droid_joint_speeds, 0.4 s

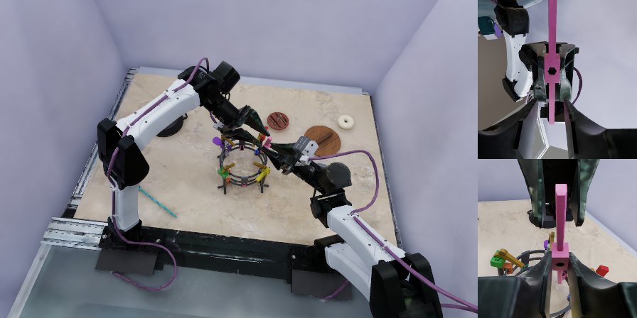R joints 20 57 17 53 -40 -3, 256 -94 253, 48 86 17, 84 -51 21, 16. L joints -36 115 114 -71 55 -99, 259 -71 288, -33 -78 -53, 85 -50 19, 31. Camera -118 -37 864, 47 3 -88, 10 -99 2

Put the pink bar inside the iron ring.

[0.00, 0.00, 0.00, 0.00, 0.00, 0.00, 1.00, -0.01, 0.00, -0.02, 0.03, 0.00, -0.02, 0.66]
